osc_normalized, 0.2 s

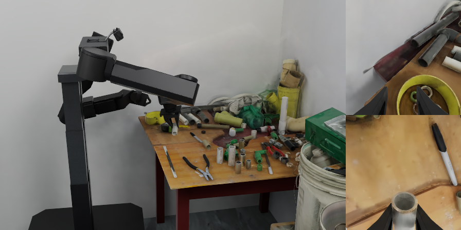R 352 46 74, 26 5 -97, 94 -26 23, 24. L 241 351 110, 63 65 -41, 72 -69 0, 34. Camera 84 -1758 797, 13 93 -34, 99 -14 0

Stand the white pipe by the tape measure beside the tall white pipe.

[0.103, -0.303, 0.098, 0.258, -0.200, -0.175, 0.62, 0.000, 0.000, 0.000, 0.000, 0.000, 0.000, 0.34]
